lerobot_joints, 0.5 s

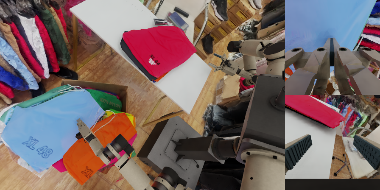R joints -30 46 -51 -119 100 -122 -82, 222 -450 285, 94 1 -34, 13 -93 34, 76. L joints 1 91 -73 -37 -23 37 -88, 610 382 35, 63 -25 -73, 75 -3 66, 0. Camera 516 493 914, -9 -49 -87, -75 -53 38
{"right_j1.pos": -30.2, "right_j2.pos": 45.7, "right_j3.pos": -50.9, "right_j4.pos": -118.5, "right_j5.pos": 100.1, "right_j6.pos": -122.2, "right_j7.pos": -81.7, "right_grip.pos": 100, "left_j1.pos": 1.0, "left_j2.pos": 90.9, "left_j3.pos": -72.8, "left_j4.pos": -37.3, "left_j5.pos": -22.9, "left_j6.pos": 37.5, "left_j7.pos": -87.7, "left_grip.pos": 0}

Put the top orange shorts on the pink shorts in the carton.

{"right_j1.pos": -30.2, "right_j2.pos": 45.7, "right_j3.pos": -50.9, "right_j4.pos": -118.5, "right_j5.pos": 100.1, "right_j6.pos": -122.2, "right_j7.pos": -81.7, "right_grip.pos": 100, "left_j1.pos": 2.8, "left_j2.pos": 90.3, "left_j3.pos": -72.7, "left_j4.pos": -42.0, "left_j5.pos": -21.7, "left_j6.pos": 41.0, "left_j7.pos": -89.7, "left_grip.pos": 0}
